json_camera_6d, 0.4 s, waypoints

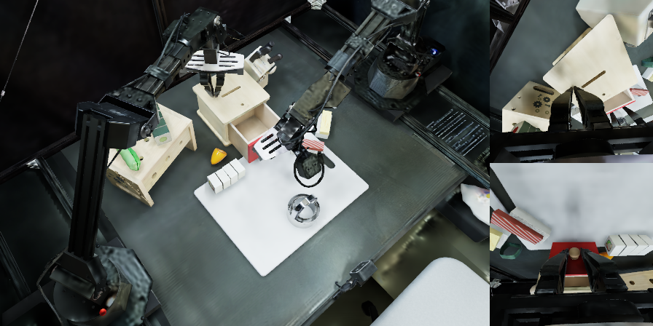R 68 -39 924, -18 27 95, -80 51 -30, 23. L -79 -179 933, 1 50 87, 100 4 -3, 0. Camera 833, 0 -51 -86
{"right": {"position": [0.068, -0.039, 0.924], "rotation": [0.568, 0.814, -0.126, -0.803, 0.514, -0.300], "gripper": 0.023}, "left": {"position": [-0.079, -0.179, 0.933], "rotation": [0.045, -0.866, 0.498, 0.999, 0.036, -0.027], "gripper": 0.000}}

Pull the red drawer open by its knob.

{"right": {"position": [0.072, -0.031, 0.918], "rotation": [0.558, 0.819, -0.133, -0.809, 0.502, -0.306], "gripper": 0.009}, "left": {"position": [-0.081, -0.176, 0.935], "rotation": [0.045, -0.859, 0.509, 0.999, 0.039, -0.022], "gripper": 0.000}}
